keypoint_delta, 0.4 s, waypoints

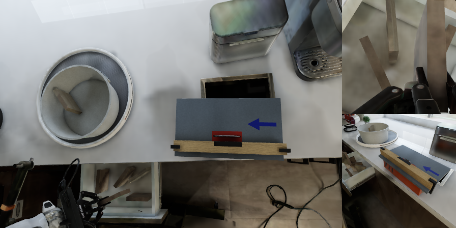R -387 827 -175, 52 83 21, 44 -5 -89, 17. Camera 881, -16 97 18, 99 16 0

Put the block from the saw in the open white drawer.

R494543484504497496491500528
